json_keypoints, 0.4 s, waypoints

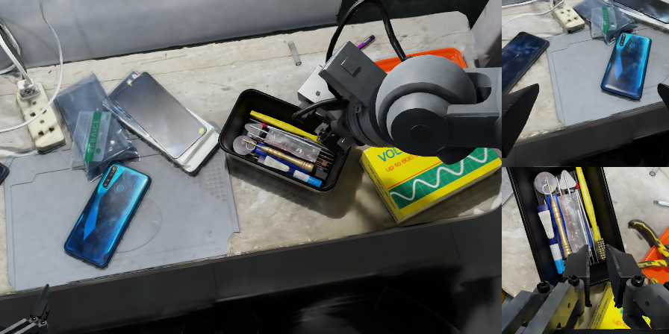R 451 -106 134, 36 17 -92, 65 -75 12, 16. L 298 340 148, 79 -20 -58, -25 -97 -1, 98. Camera 117 55 956, 33 -6 -94, -17 -99 0
{"right": {"points": [408.9, -125.5, 244.6, 439.7, -92.0, 132.1, 463.3, -119.2, 136.3]}, "left": {"points": [203.4, 363.4, 217.7, 283.4, 282.4, 147.4, 313.0, 397.0, 148.7]}}

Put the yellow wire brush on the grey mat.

{"right": {"points": [469.8, -49.7, 198.7, 500.4, -20.7, 84.9, 529.4, -40.2, 93.5]}}
